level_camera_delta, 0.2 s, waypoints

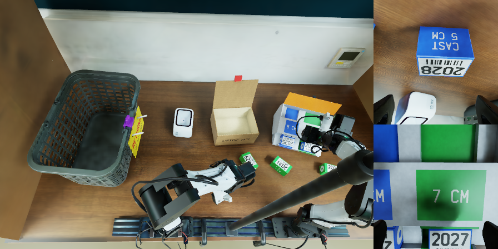R 585 816 475, 17 78 60, 96 0 -28, 89. L 107 850 307, -28 84 46, -85 0 -52, 75. Camera 940, 3 84 54, 100 -4 0

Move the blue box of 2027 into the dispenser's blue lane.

R503509486502500500501 L500500500500500500501
